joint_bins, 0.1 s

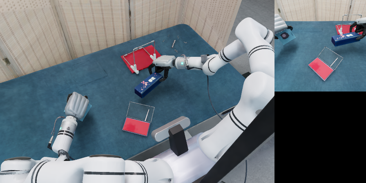R joints 53 -72 3 -79 -68 34 8, 469 -198 98, -22 59 -78, 93 36 1, 49, tips -18 90 121, -35 134 138, -34 87 88, -48 86 75, -63 84 62. L joints -35 -86 -8 -70 95 64 27, 465 224 116, 46 3 -89, 55 -79 26, 82, tips 12 84 129, 28 155 138, 35 91 91, 42 91 65, 60 93 55. Camera -133 231 940, 53 -28 -80, -46 -89 1

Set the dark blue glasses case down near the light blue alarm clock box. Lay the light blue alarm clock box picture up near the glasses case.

134 126 128 124 151 128 111 73 128 128 128 128 128 128 128 128 128 128 128 128 128 128 128 127 130 126 127 122 123 119 148 128 128 128 128 128 128 128 128 128 128 128 128 128 128 128
